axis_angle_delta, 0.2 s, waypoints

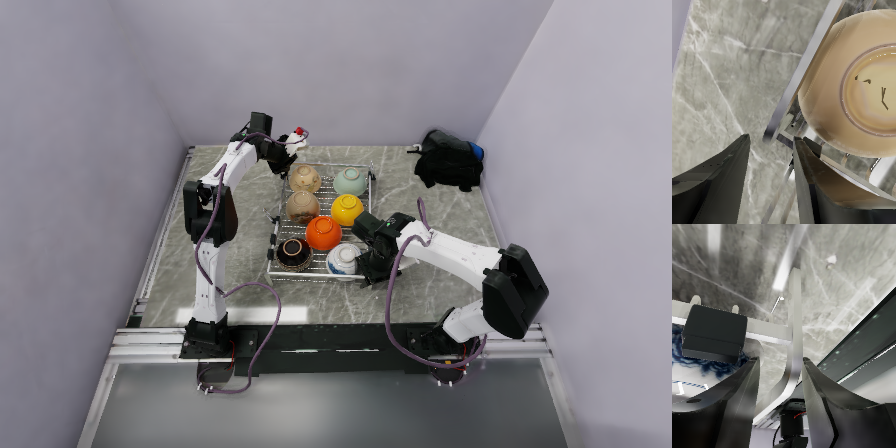R 157 -88 80, -5 4 -100, -94 -34 3, 36. L 573 156 94, 46 -51 -73, -88 -38 -28, 37. Camera -123 9 855, 51 -2 -86, -2 -100 2

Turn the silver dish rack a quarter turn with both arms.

right position: 0.1 -0.1 0.0; rotation: -0.13 0.97 -0.22 0.9; gripper: 3.6
left position: 0.3 -0.6 -0.6; rotation: 0.38 0.21 0.90 0.9; gripper: 3.6
